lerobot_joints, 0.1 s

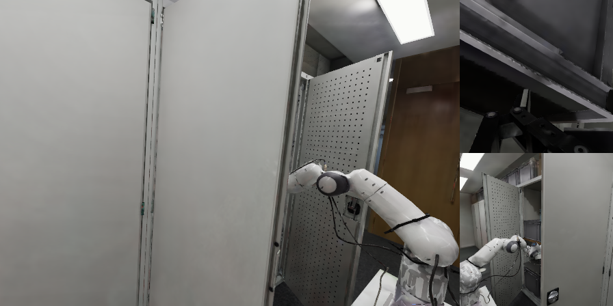R joints 7 55 4 -76 15 174 -44, 884 135 343, 66 16 -73, -50 82 -28, 85. Camera -48 903 835, 80 -59 -9, -58 -81 9
{"j1.pos": 6.9, "j2.pos": 55.1, "j3.pos": 3.9, "j4.pos": -75.8, "j5.pos": 15.4, "j6.pos": 174.1, "j7.pos": -44.4, "grip.pos": 98}

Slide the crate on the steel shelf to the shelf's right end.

{"j1.pos": 8.5, "j2.pos": 66.1, "j3.pos": 2.1, "j4.pos": -59.4, "j5.pos": 14.4, "j6.pos": 169.2, "j7.pos": -42.1, "grip.pos": 98}
